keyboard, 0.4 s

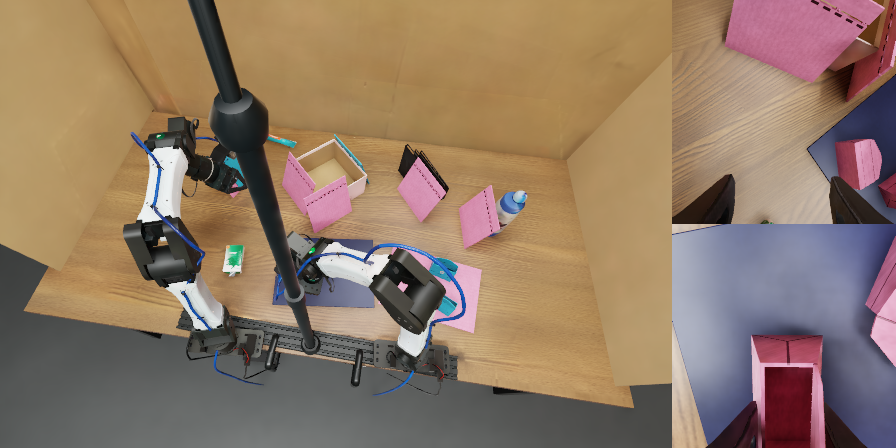R -72 959 311, -20 98 4, 21 0 98, 30. L -258 785 537, 52 82 23, 75 -31 -58, 47. Camera 1003, 1 89 46, 100 -1 0

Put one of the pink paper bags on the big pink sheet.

R> d1 r37 x9 L> x1
